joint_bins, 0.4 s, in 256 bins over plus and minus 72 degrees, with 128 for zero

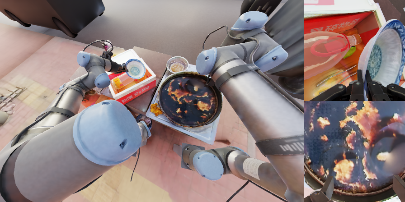R joints -72 -85 -102 -83 90 -72, 475 -239 285, 0 0 -100, 100 -2 0, 87. L joints -49 -85 -120 -49 56 13, 541 342 250, 54 -29 -79, 24 -85 47, 5. Camera 82 2 767, 38 15 -91, 17 -98 -9

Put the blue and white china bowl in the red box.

128 128 128 128 128 128 253 128 115 116 153 128 128 0
